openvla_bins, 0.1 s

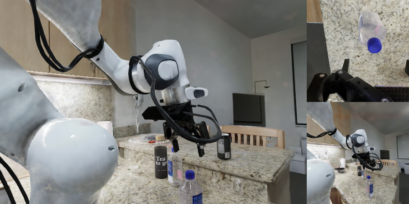R 112 163 559, 23 96 15, -71 6 70, 87. Camera 274, -3 -100 3

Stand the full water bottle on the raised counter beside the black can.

128 130 129 128 128 128 253
